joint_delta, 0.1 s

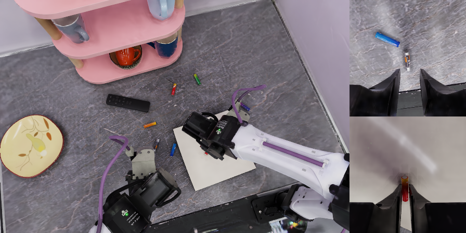R joints 40 98 60 -53 17 93, 225 -133 28, 18 -23 -96, -79 -61 0, 9. L joints -60 81 50 -45 -15 -48, 144 90 61, 33 -8 -94, -19 -98 2, 29. Camera 155 13 746, 27 -8 -96, -26 -97 1

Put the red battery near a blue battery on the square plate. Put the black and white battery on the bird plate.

R505506500504531506491 L500500500500500500501
